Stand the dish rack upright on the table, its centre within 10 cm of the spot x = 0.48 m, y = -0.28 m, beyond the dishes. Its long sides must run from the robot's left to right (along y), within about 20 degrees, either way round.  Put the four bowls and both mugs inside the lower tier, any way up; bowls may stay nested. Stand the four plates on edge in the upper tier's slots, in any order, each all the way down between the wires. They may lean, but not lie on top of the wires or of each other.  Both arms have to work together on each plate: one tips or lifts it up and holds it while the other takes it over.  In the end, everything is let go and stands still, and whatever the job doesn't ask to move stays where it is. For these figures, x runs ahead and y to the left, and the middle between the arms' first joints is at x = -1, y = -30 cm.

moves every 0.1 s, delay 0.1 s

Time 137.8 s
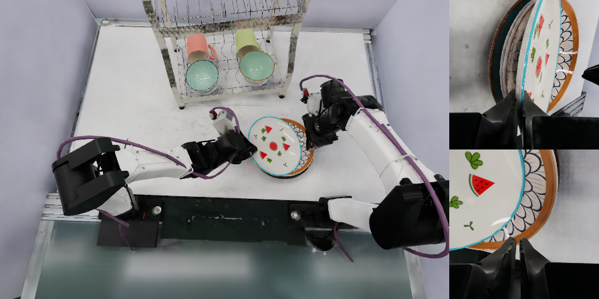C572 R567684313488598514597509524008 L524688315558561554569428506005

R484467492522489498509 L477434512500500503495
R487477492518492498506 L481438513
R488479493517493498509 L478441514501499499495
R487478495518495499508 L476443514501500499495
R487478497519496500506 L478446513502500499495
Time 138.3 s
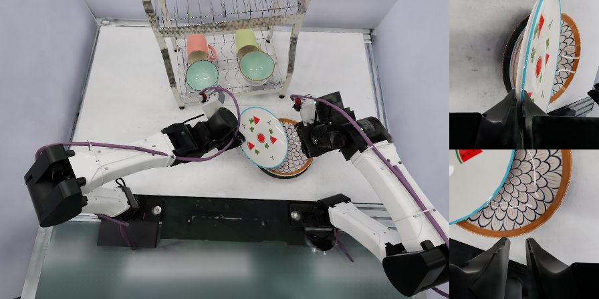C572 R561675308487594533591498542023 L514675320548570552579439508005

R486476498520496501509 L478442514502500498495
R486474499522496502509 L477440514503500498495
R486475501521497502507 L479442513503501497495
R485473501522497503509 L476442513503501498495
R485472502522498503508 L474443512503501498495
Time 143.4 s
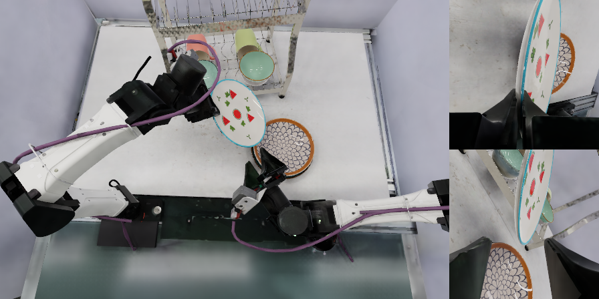C572 R520660296446508584548421539061 L496650329541575551585448509005

R498493500500500503500 L502499502
R498493500500500503500
R498493500
R498493500
R492493510500500504500
R486493519499500505500
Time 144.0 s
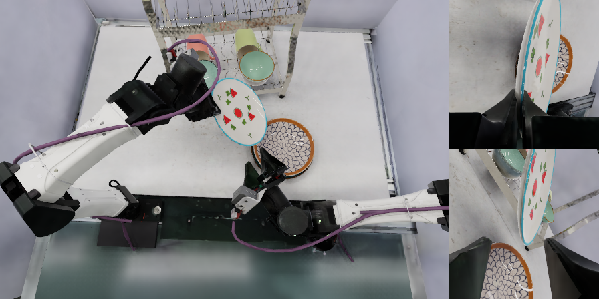C572 R520660296446508584549422539061 L497650329542575552584447509005

R479494527500500505500
R473493528500498505500
R469491525501496505488
R471488522501495506488
R475485516501495507491
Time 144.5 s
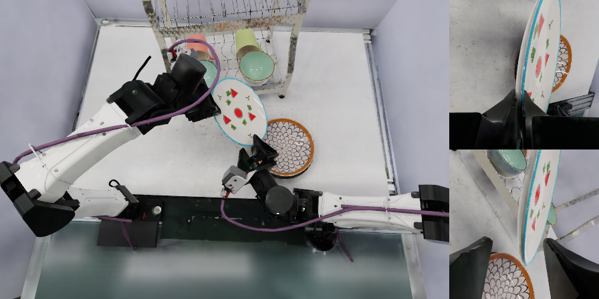C572 R516662308450510586550422538055 L497649329542574552584446509005

R479486513502495506486
R482487510502496505486
R484489510502496504490
R486489509502497503500
R487489508502498503500
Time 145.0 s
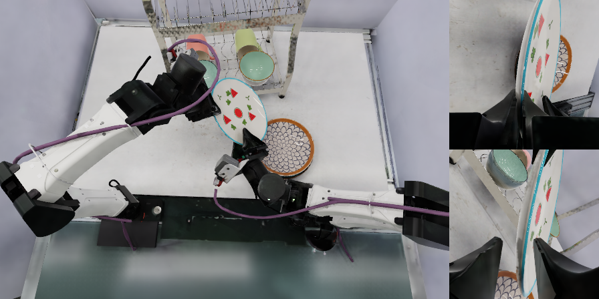C572 R511661314448509585552424539037 L497649329542574552584446509005

R489490507502498503500
R491490504502498503491
R494491503502498503491
R495490501502499502494
R495490501
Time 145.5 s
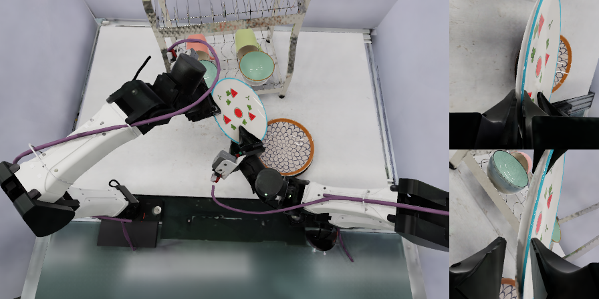C572 R509661315447508584552425540029 L497649329542574552584446509005

R496491501
R496492501
R497493501501499502490
R497493501501499502490
R497493501501499502492
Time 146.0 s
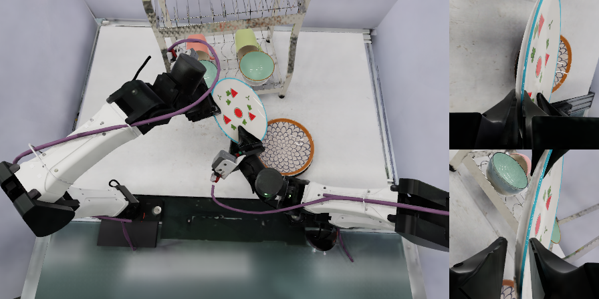C572 R508661316447508584552425540023 L497649329542574552584446509005

R497493501
R497493501
R497493500
R497493500501500501481
R497493500501500501481
R496495500501499501489
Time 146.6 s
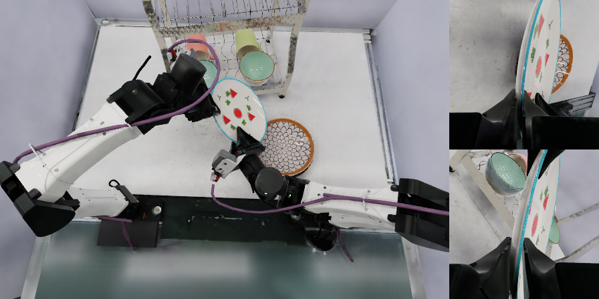C572 R509660316447507585552424539011 L497650329542575552584447510005

R496495499501499502491
R495495499500499502491
R495495499500499503491
R497498499500499503491
R499500499500499503491
R499500499500499503491
R499500499500499503491
R499500499500498503491
R499500499500498503491
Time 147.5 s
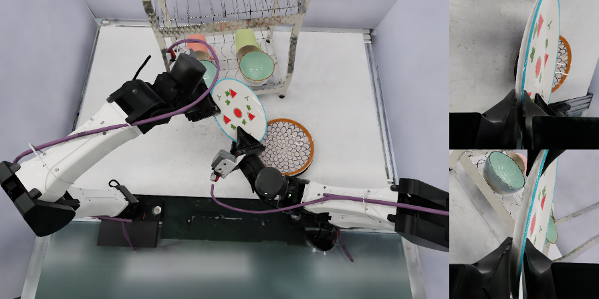C572 R509660316448507585552423538010 L497650329542575552584446511006

R499501498500498503491
R499501498499498503491
R498502498499498503491
R498502498499498503491
R498502498499498503491
R498502498499498503491
R498502498499498503491
R498502498499498503491
R499501498499498503491
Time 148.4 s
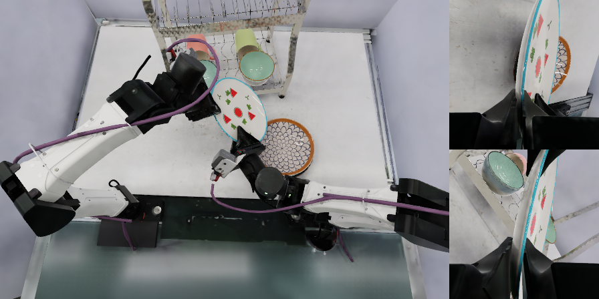C572 R509660316448507585552423538010 L497649330542574552584446510006

R499501498499498502491
R498502497
R498502497
R498502497
R498502497
R498502497
R498502497
R499502498
R499502498
R499502498
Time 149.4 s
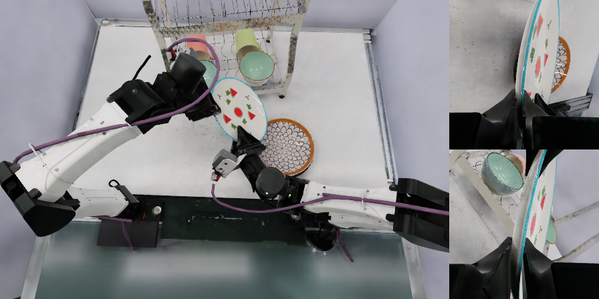C572 R509660316448506585553424538010 L497649330542574552583446510006

R499502498
R499502498
R499502499
R499502498 L499501500500501501529
R499502498 L499501499500501501529
R499501498 L499502499499499500525
R501495501503501498492 L497505496496496500500
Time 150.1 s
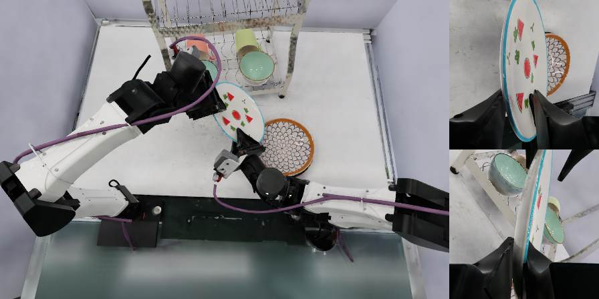C572 R509662316446507584555427542009 L498648330544572553584446503033

R501493502504501497492 L496505496495494499500
R501493503504501496492 L496505496494494499500
R502492503505501496492 L496505496494493498500
R501492502505501496492 L489495488494493498500
R501492502505501495492 L482485479494493498500
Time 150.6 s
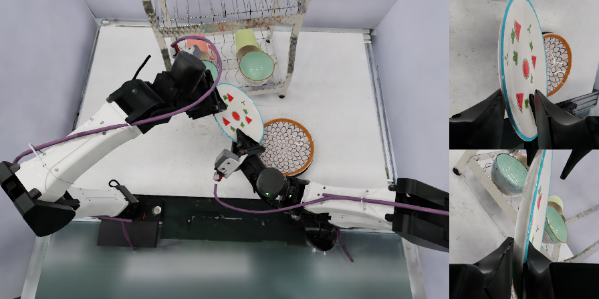C572 R508662315446507584556429543009 L498648331545572553585447501034

R501492502505501495492 L475476471494493498500
R502493503505502495492 L475479473493493499500
R502493503505502495492 L467493472491493500513
R503489504506503497492 L458517470487493504513
R504484505506504499492 L448537466482494507510
